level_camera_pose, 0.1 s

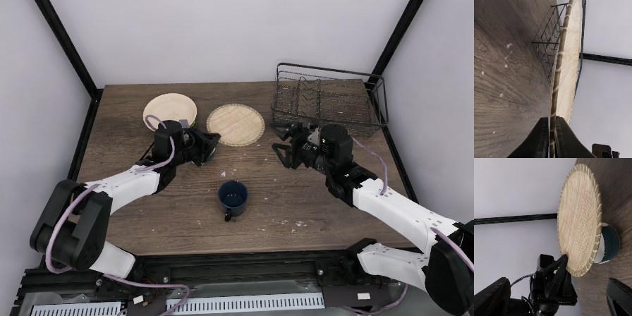R 112 631 474, -69 26 67, 19 97 -18, 70. L -54 691 514, 68 34 65, 22 -94 26, 4. Camera 860, 1 84 54, 100 -1 0
R528658368431526567519597482070 L486673378568534565522406526004

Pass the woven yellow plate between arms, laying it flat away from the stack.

R527657368429524566517597483070 L486667378568526568519404519000
